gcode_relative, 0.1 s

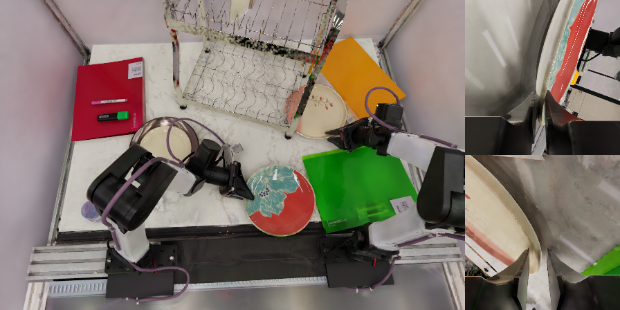R 359 -299 19, 53 21 -82, -78 -28 -57, 20. L 167 -10 18, -16 -89 -44, -6 -43 90, 8. Camera 7 53 815, 35 -2 -94, -4 -100 1

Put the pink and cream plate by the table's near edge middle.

T1 G91 G1 X0.6 Y-0.2 Z0.4 A-0.1 B-0.1 C0.0 S19.7
T2 G91 G1 X0.2 Y0.0 Z0.4 A0.0 B0.0 C0.0 S0.0
